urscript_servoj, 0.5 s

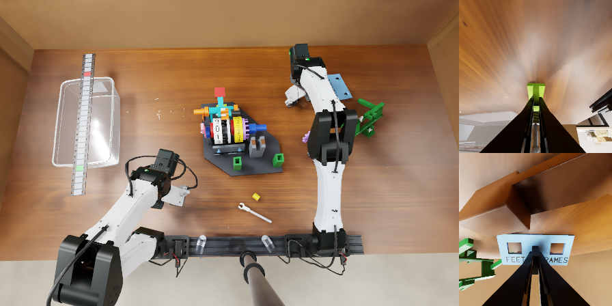R joints 3 148 129 -59 37 -108, 541 -311 38, 19 -58 -79, 95 31 0, 10. L joints -12 73 31 -50 -23 86, 167 276 40, 6 37 -93, -99 17 0, 10. Camera 29 18 894, 30 0 -95, -1 -100 -1
servoj([0.0548, 2.5875, 2.2443, -1.0309, 0.6509, -1.8931]) # right
rq_move(229) # right
servoj([-0.2111, 1.2655, 0.5456, -0.8799, -0.3927, 1.5029]) # left
rq_move(229) # left

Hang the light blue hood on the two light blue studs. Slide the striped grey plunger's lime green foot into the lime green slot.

servoj([0.0686, 2.5551, 2.3301, -1.1744, 0.6737, -1.8507]) # right
rq_move(255) # right
servoj([-0.2054, 1.2077, 0.6525, -1.0390, -0.3792, 1.4646]) # left
rq_move(255) # left
